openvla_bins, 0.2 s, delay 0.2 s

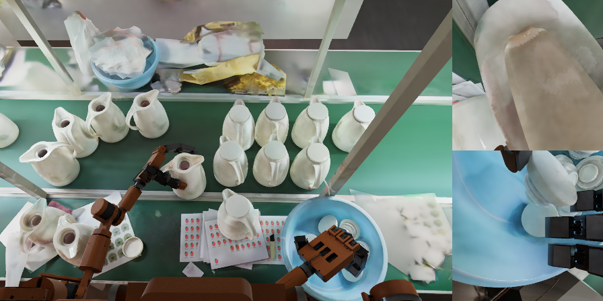R 362 386 1096, 13 74 66, -94 -13 33, 48, tips -129 -47 137, -173 -124 121, -119 -129 129, -96 -155 116. L -165 103 1246, 77 63 13, 15 -37 91, 89, tips -127 31 147, -189 154 115, -162 182 115, -131 203 106. Camera 1271, -2 -47 -88

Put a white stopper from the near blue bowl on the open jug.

117 79 131 142 130 94 102 128 128 128 128 128 128 128 128 128 128 128 128 128 128 128 128 128 128 184 128 128 128 128 128 128 128 128 128 128 128 128
